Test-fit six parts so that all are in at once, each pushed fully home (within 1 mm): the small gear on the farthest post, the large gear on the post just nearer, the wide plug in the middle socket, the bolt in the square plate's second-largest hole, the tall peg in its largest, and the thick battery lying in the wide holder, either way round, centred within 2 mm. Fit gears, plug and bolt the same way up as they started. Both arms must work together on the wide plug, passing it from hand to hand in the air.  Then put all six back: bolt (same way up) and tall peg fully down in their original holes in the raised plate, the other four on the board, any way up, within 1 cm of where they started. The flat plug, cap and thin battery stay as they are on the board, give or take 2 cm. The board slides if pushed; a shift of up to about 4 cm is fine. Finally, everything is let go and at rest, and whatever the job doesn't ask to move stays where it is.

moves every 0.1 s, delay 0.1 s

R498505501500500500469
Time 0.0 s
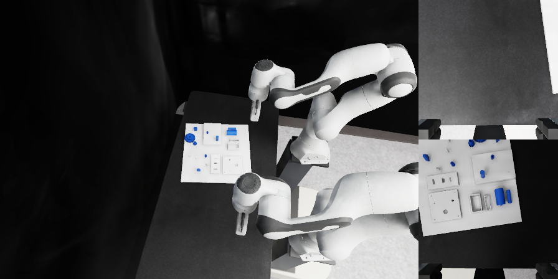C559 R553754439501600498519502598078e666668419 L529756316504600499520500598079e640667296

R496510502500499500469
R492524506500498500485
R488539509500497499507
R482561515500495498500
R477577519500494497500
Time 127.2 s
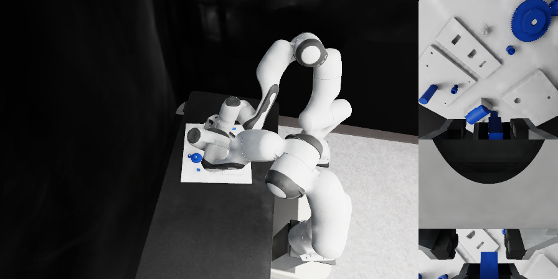C559 R508798417476594476431500572012e600678462 L506794414534588533431499573036e563682331

L497502506
L497499504
L497498503
L498498501
L500499500500501500463
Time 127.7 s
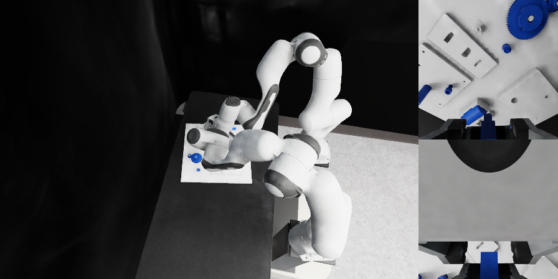C559 R508798417475594476431500572012e600679462 L506795415533588535431497573036e562683332

L501500499500501499463
L501500499500500499479
L501500498500500500489
L501500498500500500489
L501500498500500500489
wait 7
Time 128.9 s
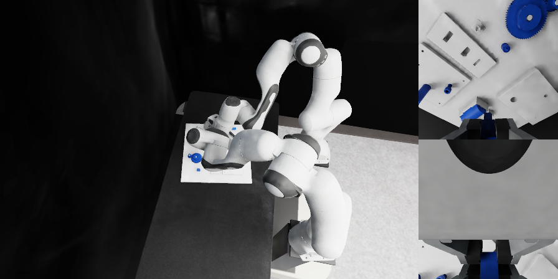C559 R507798418475594477431500572011e600679462 L505795415534588535431497573011e561683332

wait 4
R501500499500500500531
R501500499500500500531
R501500500500500500528
R501501502500501500506
R501501503 L499498502
R501501503 L499498502
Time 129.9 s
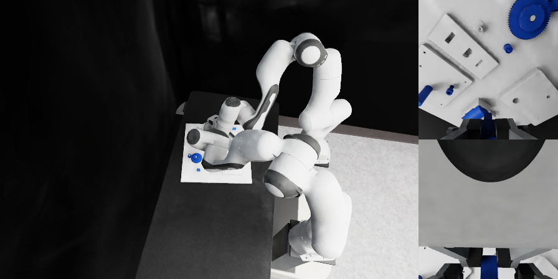C559 R507798416475594476430500572041e599679462 L506796415534588534432498573011e562683332

R501501503 L499498502
R501501503 L499498502
R501501503 L499498502
R500500502 L499498502
R500500501 L500498502
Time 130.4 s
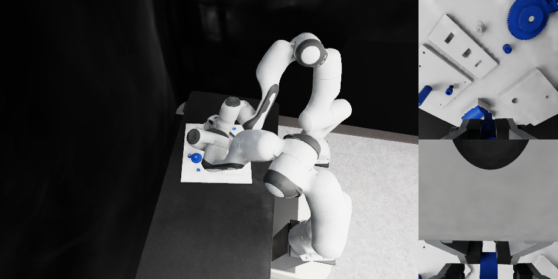C559 R508798417476594476431500572040e600679462 L506795415533588535432497573011e562683332

R501496501 L500499501
R502493502
R504485504
R506478505
R509470507
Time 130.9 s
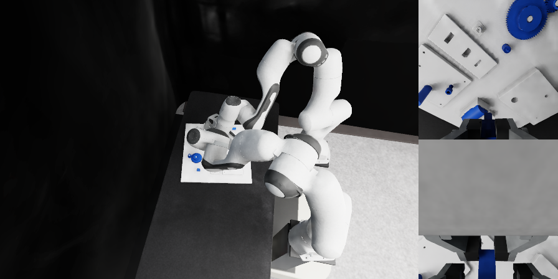C559 R508796418474594476431500573040e602678463 L506795415533588535432497573011e562683332

R512465510
R515467514502501497500
R517470518502503496500
R523482530503510493500 L499502499500503500490
R528491539503516491500 L499504498500507500490
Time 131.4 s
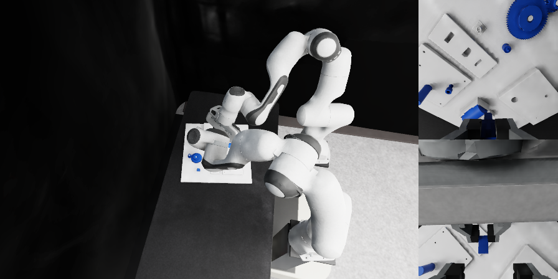C559 R510784422473593476434500575040e615675466 L506795415533588535432497573011e562683332

R535502552504524488500 L499509493500516500490
R539509560505531485500 L498514489501526501490
R541513565507535483500 L495520485501534501490
R541515566507536483500 L492525482502538501490
R539514564508535483500 L490529481502540501490
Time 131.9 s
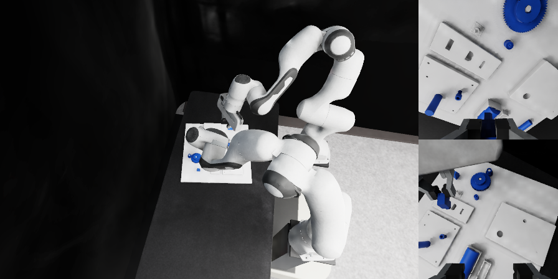C559 R522783443479597485463506593040e628671464 L507797413539588527450496586011e560685332

R538514561507534483500 L489530481502541501490
R534513553506531484500 L490531484502537501490
R530512546506528485500 L490531486501532500490
R523510537505523487500 L491531489501524500490
R518507531505519489500 L492531492500519500490
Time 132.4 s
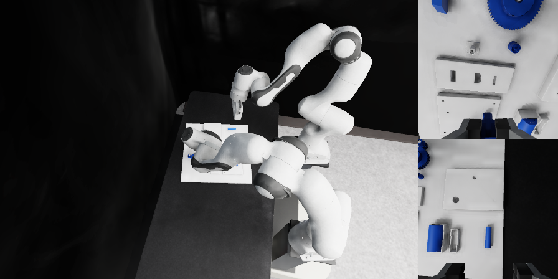C559 R535787467491600495506505600040e633668458 L506807407545589510493493600011e554692334

R512505523504514491500 L493531494500513500490
R508503518504510492500 L494531495500509499490
R505502512503506493500 L494528497500507500490
R503501507503504494500 L493525497500505500490
R501500505503503495500 L492518498500505501490
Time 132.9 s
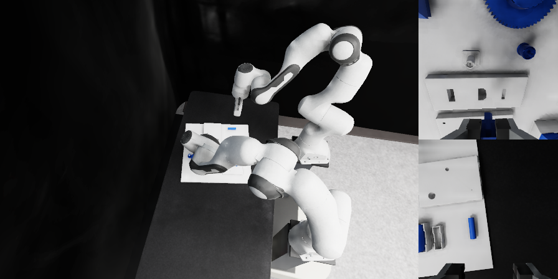C559 R538788472495600498517503598040e632667455 L506815406547588507500492600011e551696336

R501500504502502495500 L492512497499505501490
R501500503502502496500 L492508497499505502490
R501500503502502496500 L492507497499505502490
R500500503502501496500 L493507497499504501490
R500500502502500497500 L494507497499504501490
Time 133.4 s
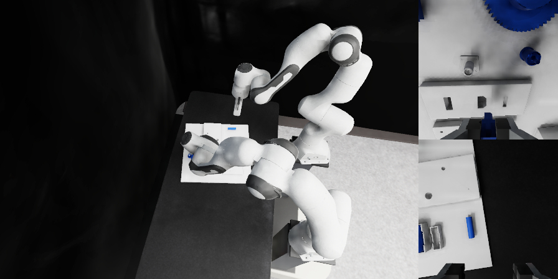C559 R539788473497600498520502598040e631666454 L506817406547588506501492600011e550698336

R499500501502499498500 L495507498500504501490
L497505498
L498503499
hold
hold
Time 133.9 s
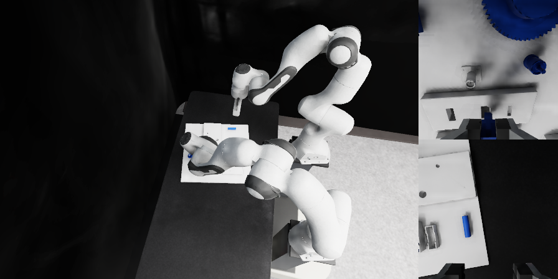C559 R539789473500600501520499598040e628665450 L504819405546589505505492600011e549700337

L501498500
L501498500
L501498499
L501498499
L501498499
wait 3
R499499498
R499499498
R499499498 L501500498500499499490
R499499498 L502502498500500498490
L502503498
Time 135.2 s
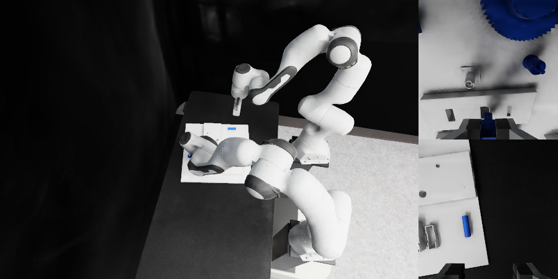C559 R539788474500600501520499598040e628665450 L504819405546588504505493600011e549700337

L502504499
L501504500
L500504500
L500504500
L500504500
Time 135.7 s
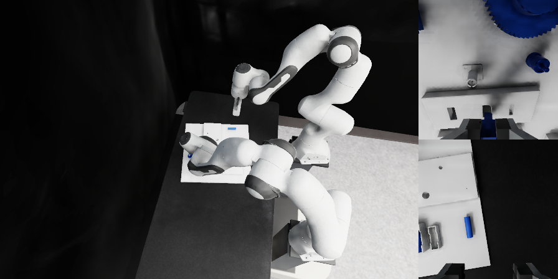C559 R538788473499600500520500598040e629666451 L505819404547588504505493600011e549700337

L501505500
L501506500
L501507500
L500506501
L499505501
L498504501
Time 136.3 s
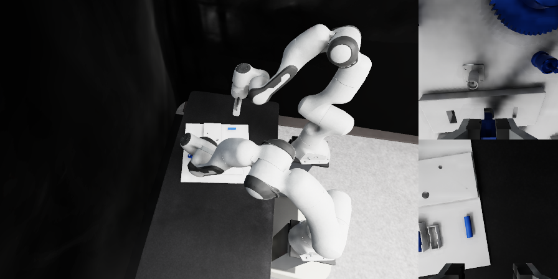C559 R538788473499600500520500598040e629666451 L505821404548588503506493600011e548701337

L498504501
L498504501
L497505501
L496505501
L495505500
L495504500
L495504499
L496504499
L496504499
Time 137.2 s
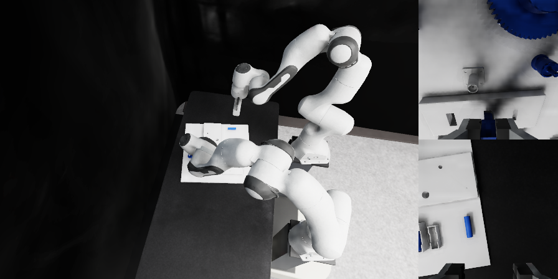C559 R538788473499600500520500598040e629666451 L505821404548588504506493600011e548701337

L497505499500499501490
L497505499
L497505499
L497505499
L498504499
L498504499
L498504499
L499503499
hold
L499497499
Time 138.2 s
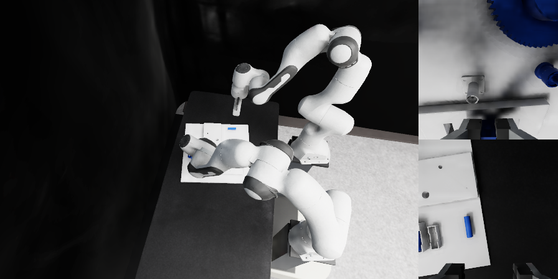C559 R538788473499600500520500598040e629666451 L504823404547588505505492600011e548702337

L499497499
L499497499
L499497499
L499497499
L499497499
L499497499
L499497499
L500497499499500501490
L500498499498500502490
L501498499497500503490
L501498500496500505490
L502499500495500507490
L502499500495500508490
L503499500496499509490
